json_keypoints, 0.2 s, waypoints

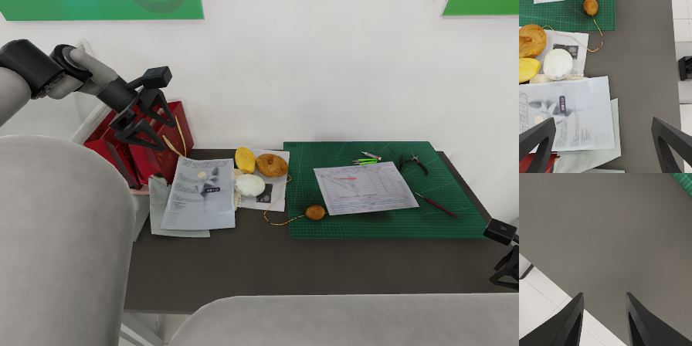R 299 -468 101, 20 18 -96, 67 -74 0, 34. L 504 262 351, -2 -57 -82, -100 3 0, 79. Base. Camera 62 58 678, 70 1 -71, 0 -100 -2
{"right": {"points": [274.7, -489.5, 216.4, 280.3, -447.4, 100.9, 317.0, -487.6, 100.8]}, "left": {"points": [505.8, 330.5, 449.6, 454.0, 263.1, 351.5, 553.0, 259.9, 351.5]}, "base": [0.0, 0.0, 0.000]}

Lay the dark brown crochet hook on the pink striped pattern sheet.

{"right": {"points": [274.7, -489.4, 216.4, 280.5, -447.6, 100.9, 316.8, -487.4, 100.8]}, "left": {"points": [506.0, 330.6, 449.4, 454.5, 263.2, 351.3, 552.7, 259.9, 351.3]}, "base": [9.1, -1.7, 0.000]}
